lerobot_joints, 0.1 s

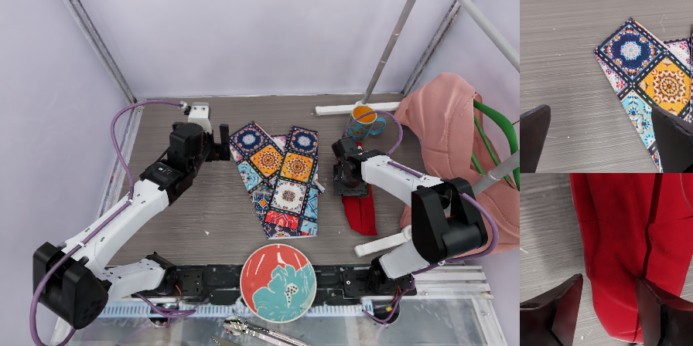R joints 17 90 51 -39 16 19, 268 -260 35, 28 -21 -94, -9 -98 19, 49. L joints -28 69 52 -9 -18 -11, 356 170 222, 90 -13 -42, -12 -99 4, 92. Camera -111 14 857, 49 2 -87, 0 -100 -3
{"right_j1.pos": 16.7, "right_j2.pos": 90.4, "right_j3.pos": 51.3, "right_j4.pos": -38.7, "right_j5.pos": 16.4, "right_j6.pos": 19.4, "right_grip.pos": 53, "left_j1.pos": -28.0, "left_j2.pos": 69.1, "left_j3.pos": 52.5, "left_j4.pos": -9.1, "left_j5.pos": -18.0, "left_j6.pos": -11.0, "left_grip.pos": 100}

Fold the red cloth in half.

{"right_j1.pos": 17.3, "right_j2.pos": 88.8, "right_j3.pos": 54.5, "right_j4.pos": -43.4, "right_j5.pos": 16.8, "right_j6.pos": 20.2, "right_grip.pos": 54, "left_j1.pos": -28.0, "left_j2.pos": 69.1, "left_j3.pos": 52.5, "left_j4.pos": -9.1, "left_j5.pos": -18.0, "left_j6.pos": -11.0, "left_grip.pos": 100}
